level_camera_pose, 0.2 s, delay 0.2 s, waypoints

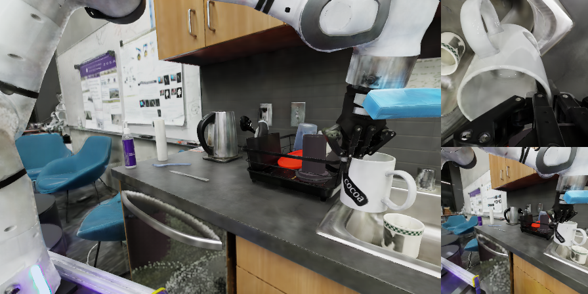R 260 133 428, -1 96 29, -100 -1 -1, 8. Camera 394, -1 19 98, 100 3 0
R565533357499596529400499499008

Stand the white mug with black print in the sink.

R581544353500597526400500502000
